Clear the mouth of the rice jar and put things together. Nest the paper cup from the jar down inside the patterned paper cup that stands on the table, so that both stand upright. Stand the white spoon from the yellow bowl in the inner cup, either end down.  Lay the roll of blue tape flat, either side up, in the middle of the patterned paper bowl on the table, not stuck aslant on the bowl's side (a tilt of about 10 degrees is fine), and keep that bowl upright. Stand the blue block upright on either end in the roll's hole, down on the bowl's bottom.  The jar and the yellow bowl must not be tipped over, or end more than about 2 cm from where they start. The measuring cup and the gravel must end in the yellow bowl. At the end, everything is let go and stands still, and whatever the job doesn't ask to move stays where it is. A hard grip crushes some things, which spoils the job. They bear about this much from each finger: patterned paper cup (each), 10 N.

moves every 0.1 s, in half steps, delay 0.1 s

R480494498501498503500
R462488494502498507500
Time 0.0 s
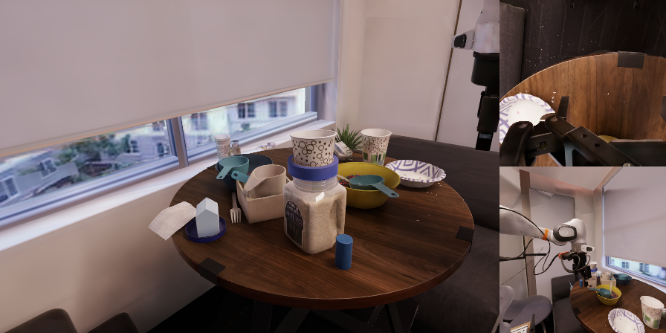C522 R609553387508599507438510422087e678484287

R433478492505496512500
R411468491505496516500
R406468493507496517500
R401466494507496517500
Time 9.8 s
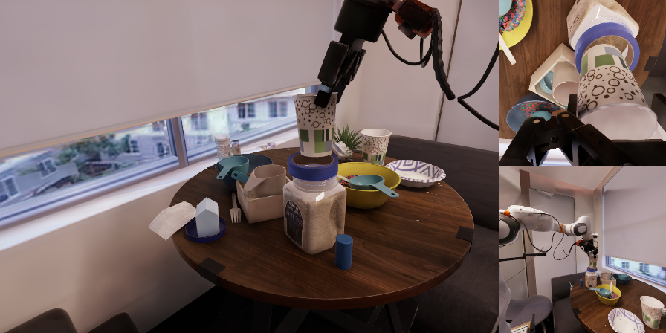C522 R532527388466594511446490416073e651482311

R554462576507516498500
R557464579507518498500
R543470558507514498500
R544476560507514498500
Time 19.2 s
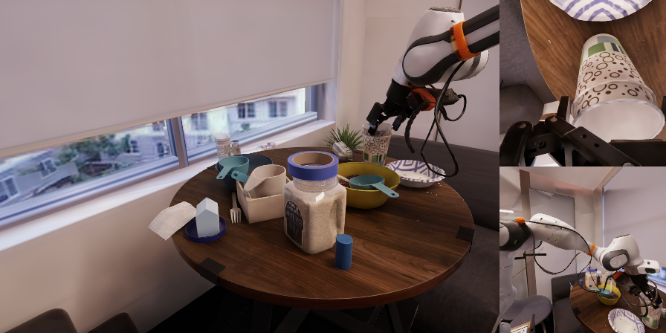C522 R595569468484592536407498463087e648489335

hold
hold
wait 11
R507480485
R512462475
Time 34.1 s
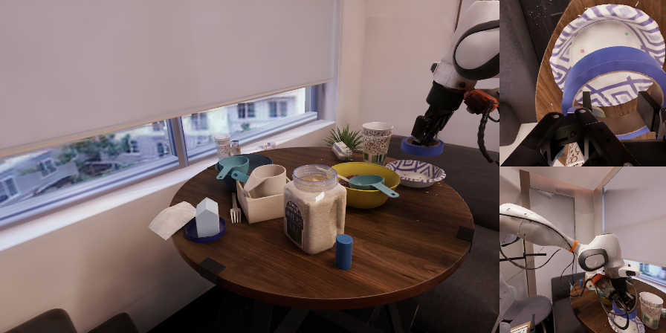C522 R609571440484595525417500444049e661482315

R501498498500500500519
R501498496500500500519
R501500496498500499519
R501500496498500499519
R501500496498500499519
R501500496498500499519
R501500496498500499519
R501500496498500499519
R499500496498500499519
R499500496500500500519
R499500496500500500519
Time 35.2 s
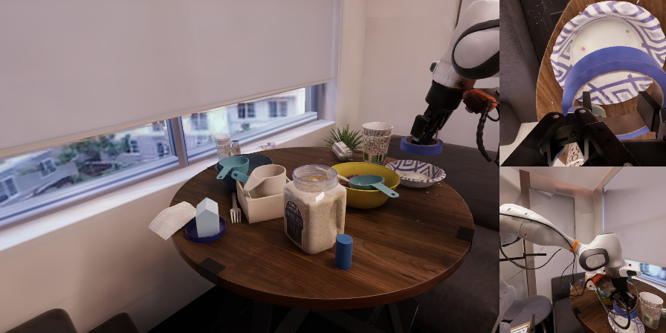C522 R609571441484595525417500444049e661482315

R499498496500500500519
R501498496500500500519
R501498496500500500519
R498514499500500500519
R496530501500500500519
R493554502499500502519
R490574505499500502519
R490580512501500503519
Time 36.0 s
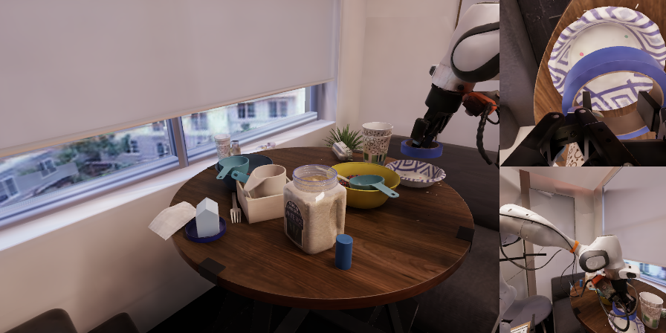C522 R609574440484596523417499444049e660482316

R492576512504500501519
R494564513504500501519
R494552511506500502519
R495540509506500502519
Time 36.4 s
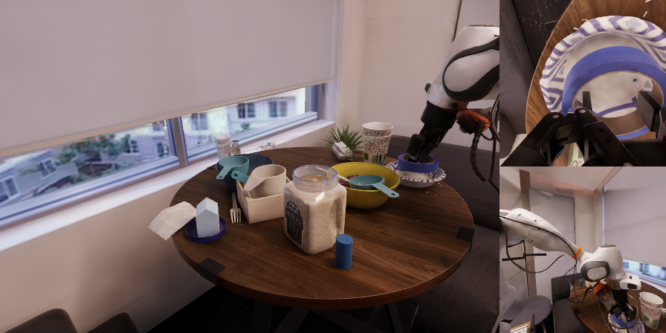C522 R609584440484596522417498445049e658483320

R498532508506500502519
R498526508506500502519
R496524507506500502519
R498524508506500502519
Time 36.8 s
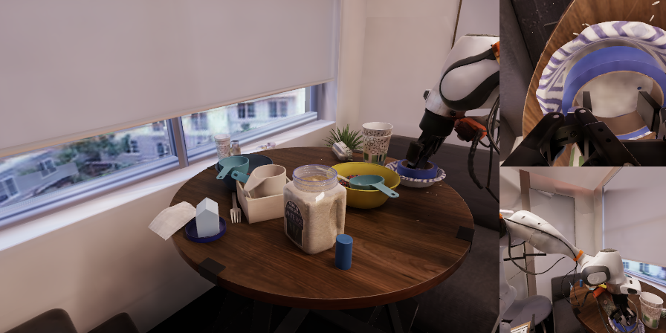C522 R608589440484596522417498445049e656483322

R498524508506500502519
R498524508506500502519
R498522508506500502519
R498516508506500502519
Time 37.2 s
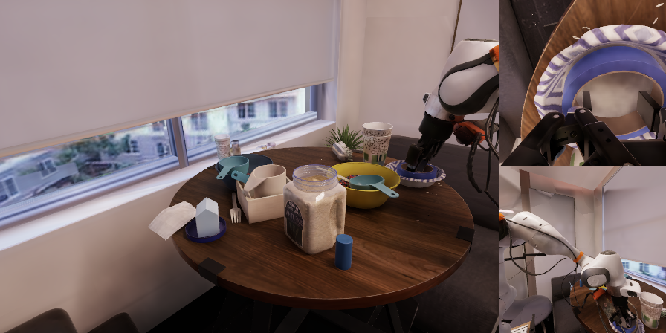C522 R608591440484596522417498445049e656484323

R498512508506500502519
R498510508506498502519
R498508508506498502519
R498508508506500502519
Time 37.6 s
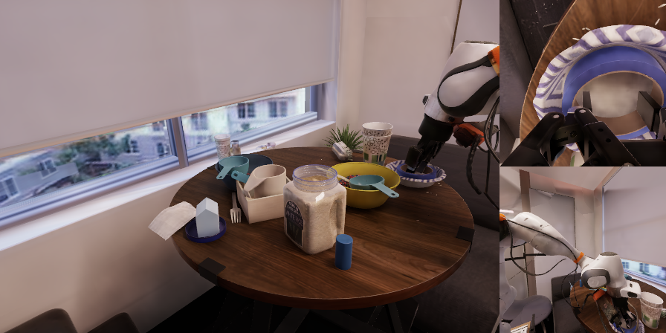C522 R608591440484596522417498445049e656484323

R498508506506500500519
R499506502504500501484
R498504499502500501484
R498500499500500500484
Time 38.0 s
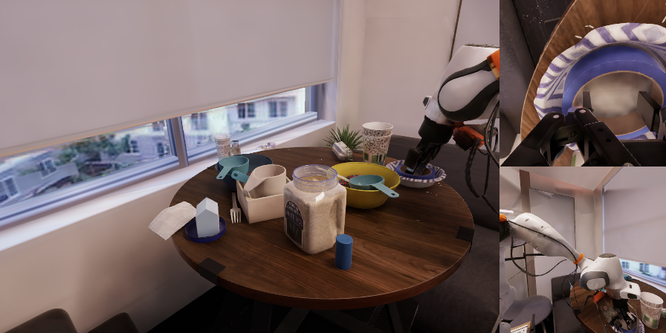C522 R608593441483596524417499445049e655484323

hold
R496496499500500500486
R496498499500500500495
hold
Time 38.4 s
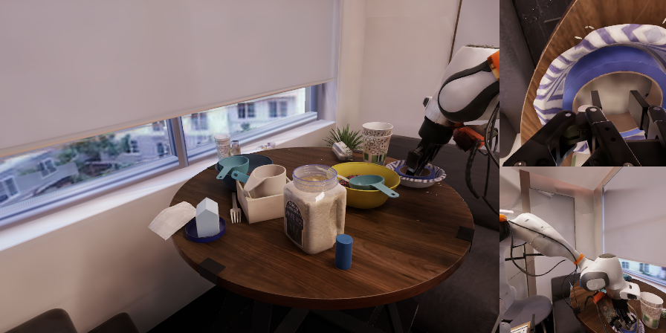C522 R608593441483596524417499445033e655484323

R500500500
R500500500
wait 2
R504478495
R507456490
R503426471
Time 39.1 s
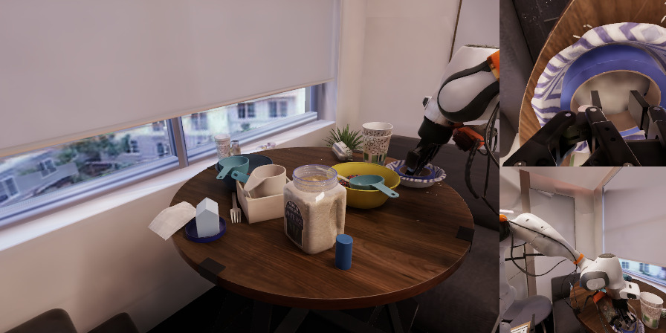C522 R608592441483595525417499444033e656484323

R498404453
R474396423
R450396400499502497500
R434404385
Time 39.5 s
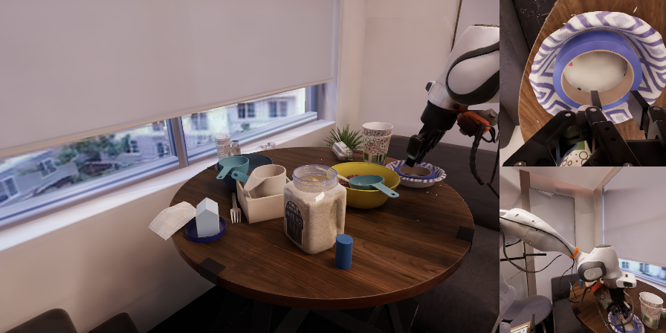C522 R605580437481595526417499444033e659482316

R429414375501502498500
R443432383499504497523
R457448396499504496523
R466458409499504496520
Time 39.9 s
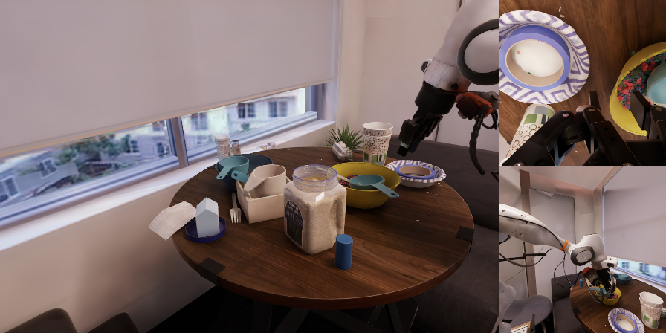C522 R590567422479594526418498443040e664481305

R485474434500504494512
R483480436500506494500
R477484432500506494500
R468482423500506494500
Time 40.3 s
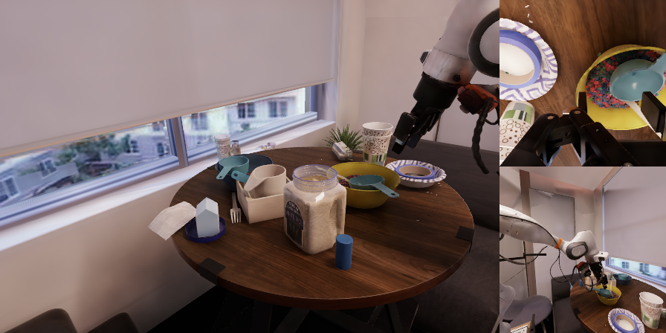C522 R583562413478594527418497443056e667481300

R477484434500504494500
R477486434500504494500
R476490431500506494500
R469490425502506494500
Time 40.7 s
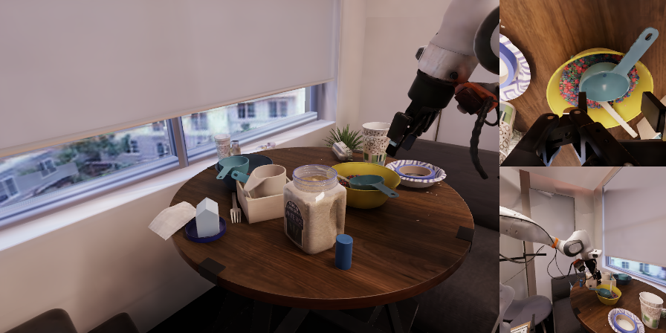C522 R574559402478594527418497443056e668481296

R480494437502506494500
R478494436502506492500
R477496434502506492500
R469496427502506492500
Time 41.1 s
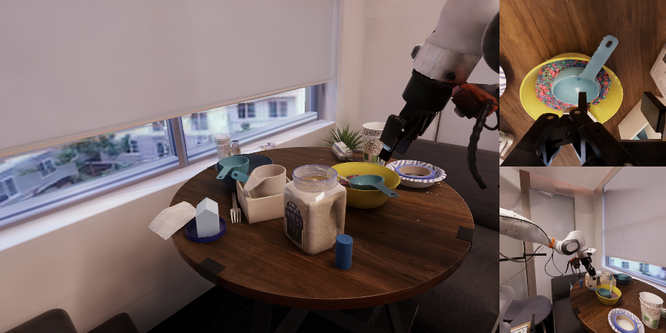C522 R568558394477593528418497443056e668482294

R479498441502506494500
R479504441502506494500
R477508440502506494500
R469512432502506492500
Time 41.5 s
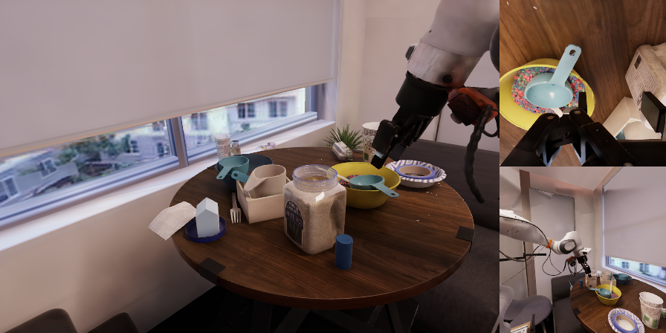C522 R560558385477593528418497443056e668482292

R480510445502506492500
R475516446504506493500
R473522447504506495500
R464530440504506495500
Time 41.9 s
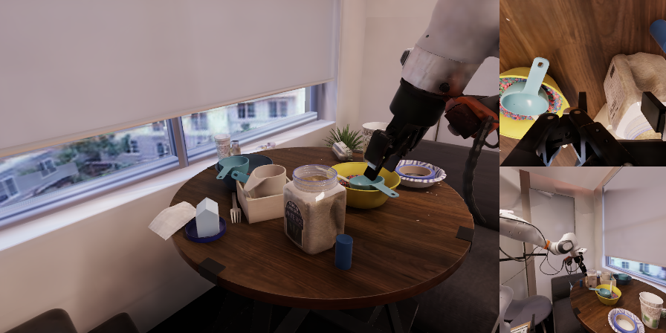C522 R553559374477593528418497443056e667482291

R470526455504506495500
R466530456503506497500
R462534461503506497500
R458536460505504497500
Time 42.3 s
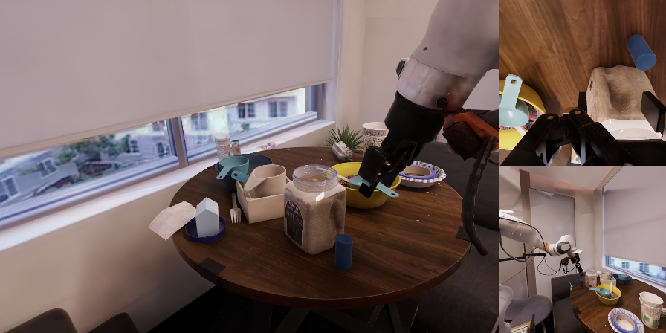C522 R548562366478593529418498443056e666482291

R460534462505504497500
R471526478
R478520485
R480516490
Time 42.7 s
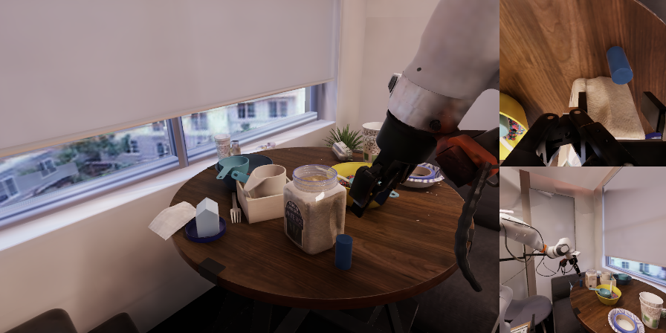C522 R542567358479593529418499443056e663482292

R480514490
R480512491
R481510494
R482508496
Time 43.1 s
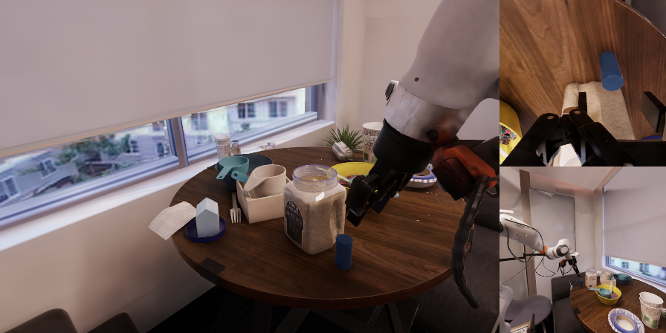C522 R540569356479593529418499443056e662482292

R482508496
R483508495
R484508497
R487506500
